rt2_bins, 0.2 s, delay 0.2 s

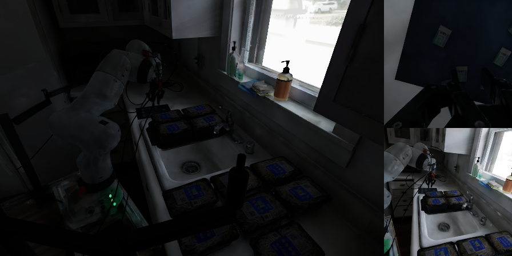R 552 516 42, -4 4 -100, -100 0 4, 35. Camera -92 -675 673, 54 66 -53, 78 -63 0

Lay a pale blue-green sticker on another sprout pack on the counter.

0 128 130 126 128 128 129 152
